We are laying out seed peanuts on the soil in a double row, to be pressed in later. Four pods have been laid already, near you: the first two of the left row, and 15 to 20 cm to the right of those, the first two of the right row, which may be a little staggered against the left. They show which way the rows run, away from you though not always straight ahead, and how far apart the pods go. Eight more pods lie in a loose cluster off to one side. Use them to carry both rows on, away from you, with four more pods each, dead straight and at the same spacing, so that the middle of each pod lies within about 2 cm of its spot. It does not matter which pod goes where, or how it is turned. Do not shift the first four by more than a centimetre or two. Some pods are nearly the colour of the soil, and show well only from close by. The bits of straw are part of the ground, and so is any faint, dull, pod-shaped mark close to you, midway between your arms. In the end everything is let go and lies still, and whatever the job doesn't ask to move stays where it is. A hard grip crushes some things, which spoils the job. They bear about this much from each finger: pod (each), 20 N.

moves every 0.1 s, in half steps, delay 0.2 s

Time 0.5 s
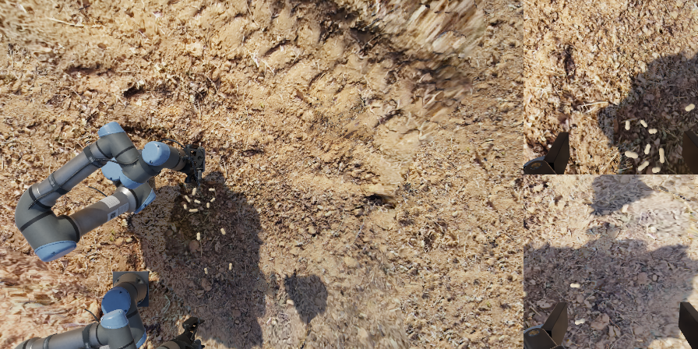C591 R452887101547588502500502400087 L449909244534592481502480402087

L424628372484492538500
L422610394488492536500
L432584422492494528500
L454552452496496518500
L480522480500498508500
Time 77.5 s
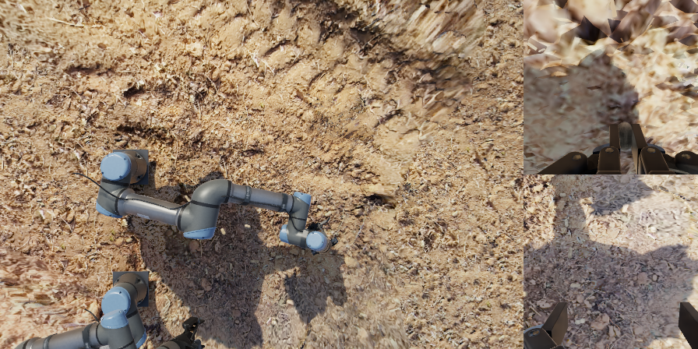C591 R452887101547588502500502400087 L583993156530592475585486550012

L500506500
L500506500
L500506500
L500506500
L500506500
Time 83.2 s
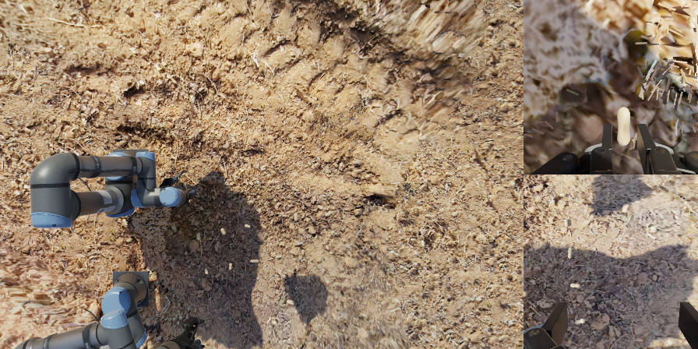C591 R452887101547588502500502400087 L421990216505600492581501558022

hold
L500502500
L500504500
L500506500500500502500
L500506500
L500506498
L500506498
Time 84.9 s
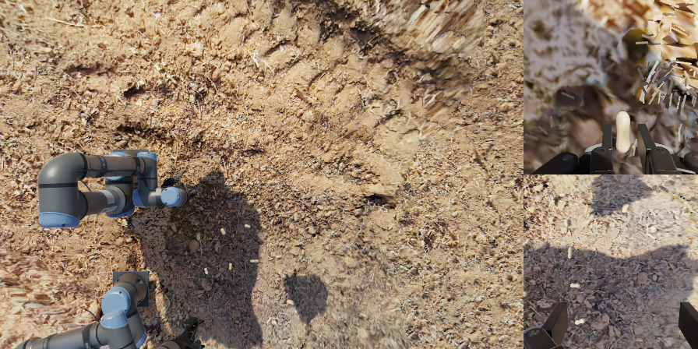C591 R452887101547588502500502400087 L421993216505600492581501558022

L500506500
L500506500
hold
hold
hold
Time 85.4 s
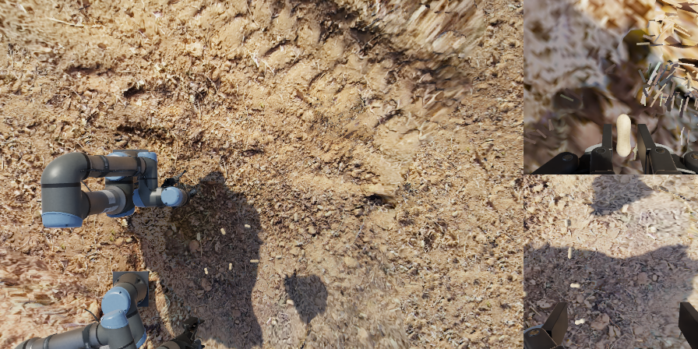C591 R452887101547588502500502400087 L421994216505600492581501558022

hold
L500500500500498500488
L500498500500498500488
L500498500500500500489
hold
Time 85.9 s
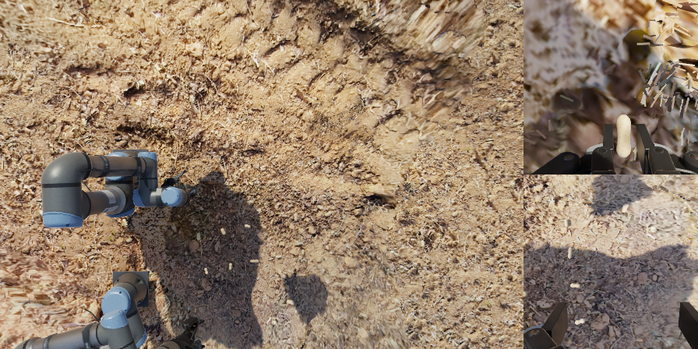C591 R452887101547588502500502400087 L421994216505600492581501559010

L500482500
L500464502
L520432500
L540414498
L536436496
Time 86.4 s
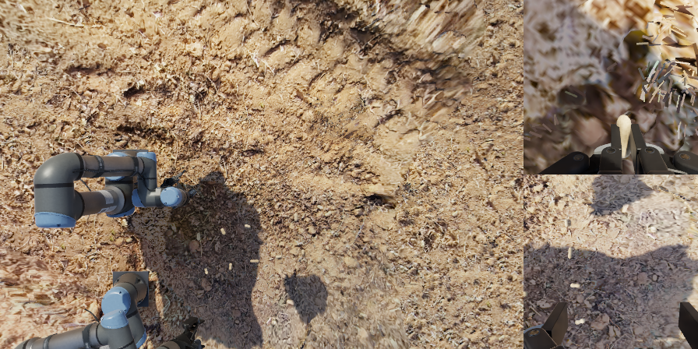C591 R452887101547588502500502400087 L421989216504600492581501558010

L514472498
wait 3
L504498500
L518492500
L540482500502498500500
L564474500
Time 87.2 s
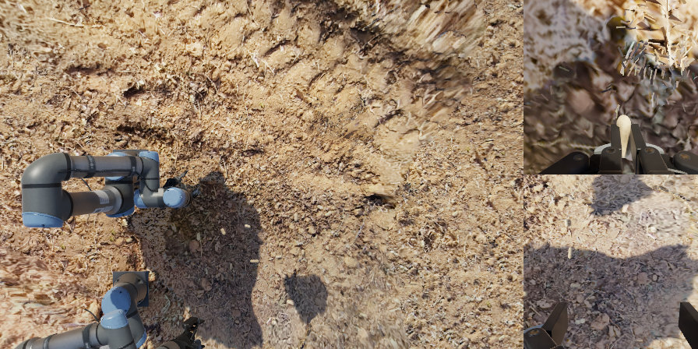C591 R452887101547588502500502400087 L427980216505600492581501558010

L584468498
L604462498
L622458498502498500500
L638458498
L652462494502496500500
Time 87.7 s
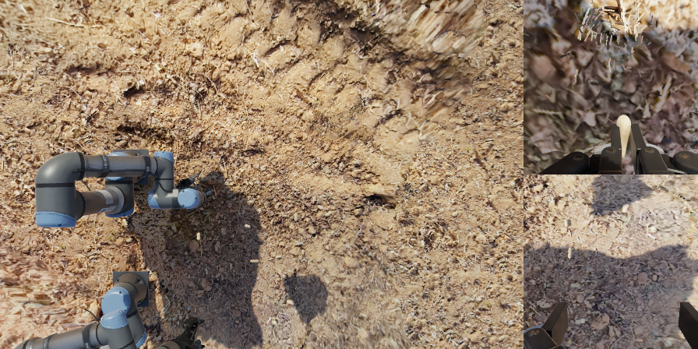C591 R452887101547588502500502400087 L447973215505600493581500559010

L662466492
L672470489504496500500
L678478487
L682486483504496500500
L684496481
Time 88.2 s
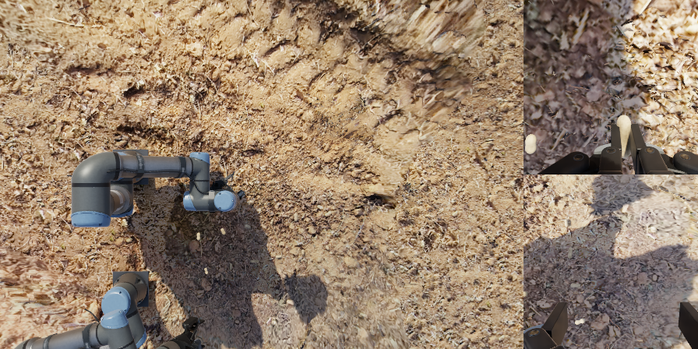C591 R452887101547588502500502400087 L484965214505600495579499561010

L682506479504496498500
L678518477
L668528475504496498500
L662538476
L650546474502496500500
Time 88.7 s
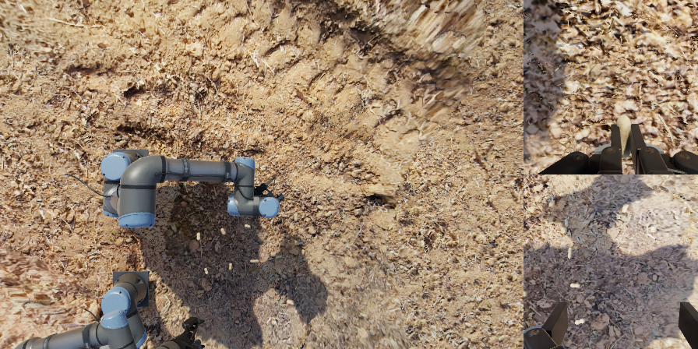C591 R452887101547588502500502400087 L525966209507600498578496563010

L638552472
L624556472504498500500
L610560474504498500500
L596562474
L582562476502496498500
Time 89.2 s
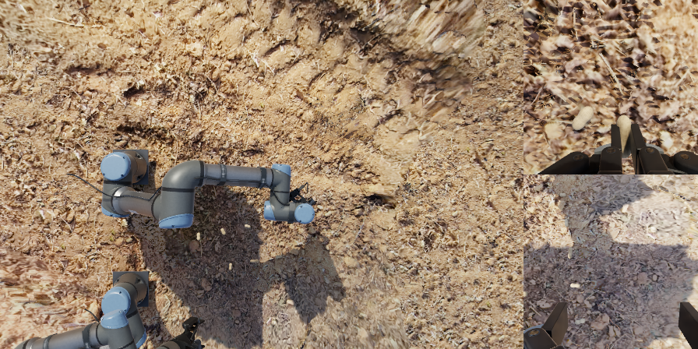C591 R452887101547588502500502400087 L557978203507600500576495565010

L570558478
L556554480
L544548482
L532540486
L522530490502498500500
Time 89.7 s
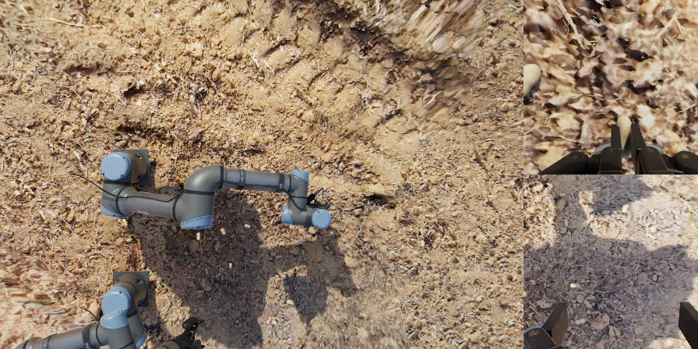C591 R452887101547588502500502400087 L572990199508600501575493566010

L512518494
L506510496
L502504498
hold
hold
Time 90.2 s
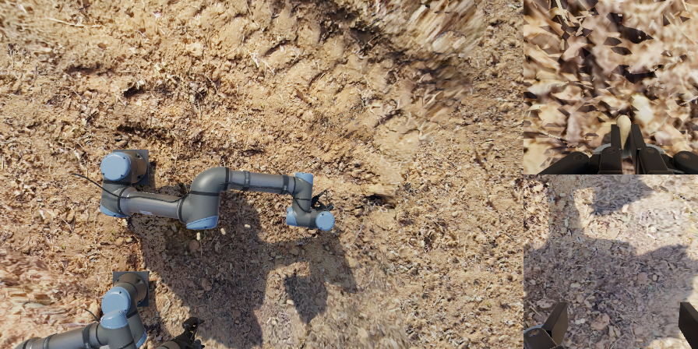C591 R452887101547588502500502400087 L575994197508600502574492566010

hold
L498504498
L498506498
L500506500
L502506500
L500506500
L500504500
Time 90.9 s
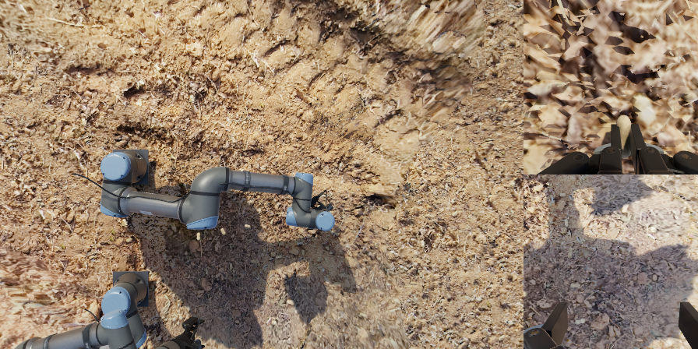C591 R452887101547588502500502400087 L575995197508600502574493566010

L500504500
L502504500
L502506500
L500504500
hold
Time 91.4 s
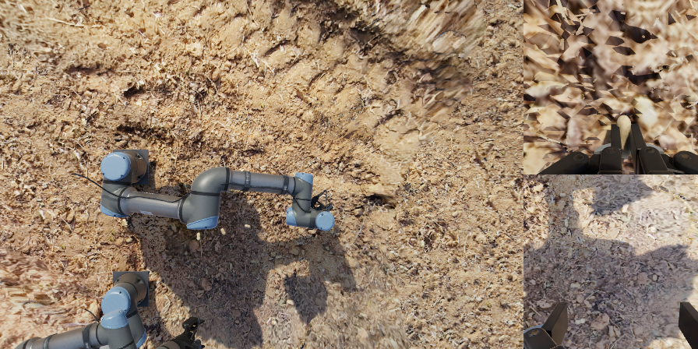C591 R452887101547588502500502400087 L575996197508600502574493566010

hold
hold
hold
hold
L502498500500500500514
L502498500500500500514
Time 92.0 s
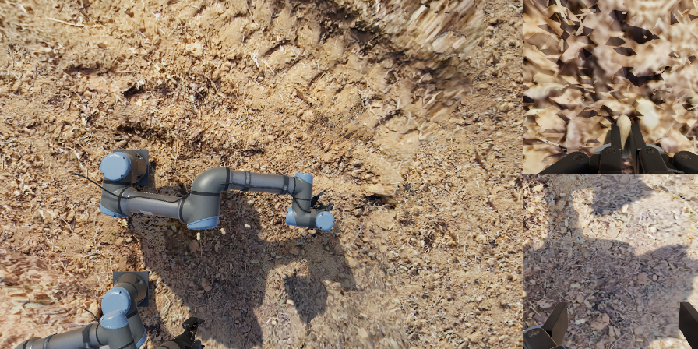C591 R452887101547588502500502400087 L575997197508600502574493566010

L500480500500500500513
L494468500
L486424490
L478392480
L472372474
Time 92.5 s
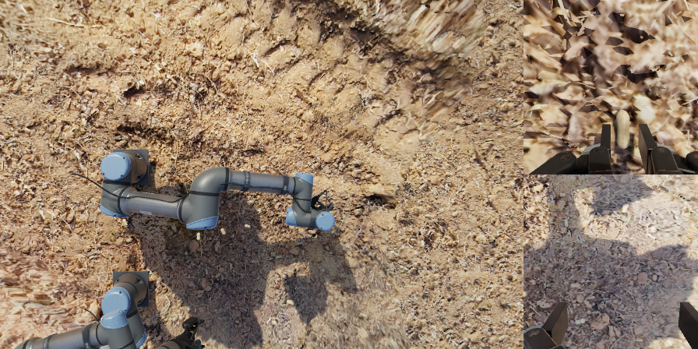C591 R452887101547588502500502400087 L574991197508600502574493566024

L470372474
L482420484
L492462492
hold
hold
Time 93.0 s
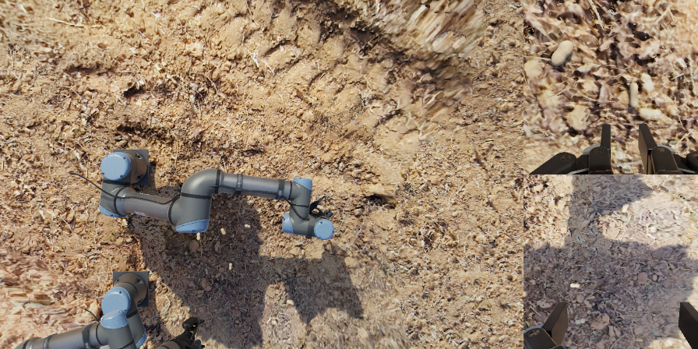C591 R452887101547588502500502400087 L569969192508600502574493566024

hold
hold
hold
hold
hold
